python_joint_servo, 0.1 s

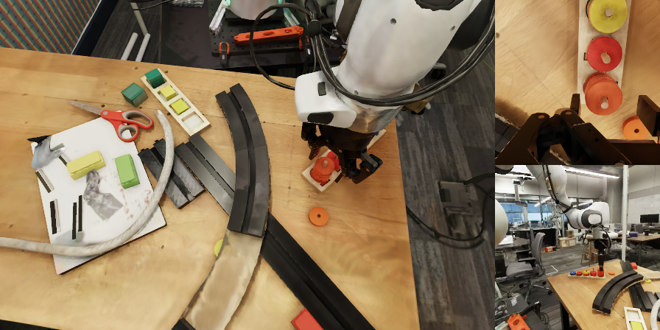R joints 55 32 -45 -119 33 139 38, 573 100 62, 1 0 -100, 77 63 1, 56. Camera 805 -63 535, -45 3 -89, 5 100 0
arm.servo_j([0.952, 0.556, -0.789, -2.086, 0.575, 2.423, 0.671])
arm.gripper.move(0.056)

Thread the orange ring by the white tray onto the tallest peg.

arm.servo_j([1.039, 0.458, -0.897, -2.092, 0.472, 2.333, 0.735])
